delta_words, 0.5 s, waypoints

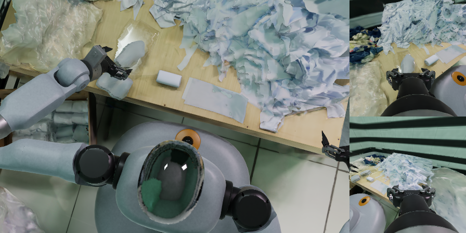R 501 1501 238, -12 57 81, 99 0 15, 102. L -184 1680 512, 41 81 41, 69 1 -72, 102. Camera 2115, 0 98 18, 100 0 0

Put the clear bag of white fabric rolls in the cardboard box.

L right 6 down 17 away 5 tipaway 0
